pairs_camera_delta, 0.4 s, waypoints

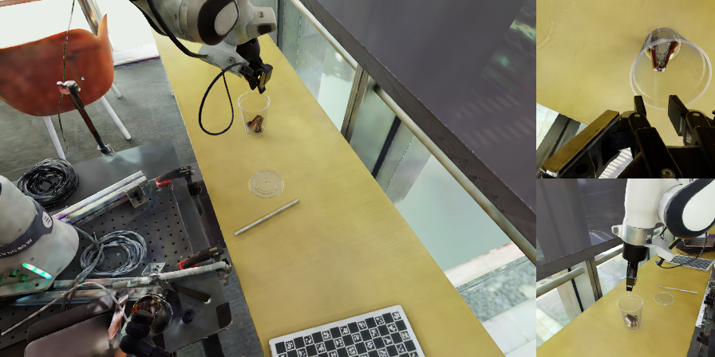R -30 -254 905, 21 52 83, -77 -44 47, 29. Camera 756, 0 -60 -80

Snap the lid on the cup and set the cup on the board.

position x=-4 y=+82 z=-55 rotation rx=-20.8 ry=-16.7 rz=-14.7 grip=+23
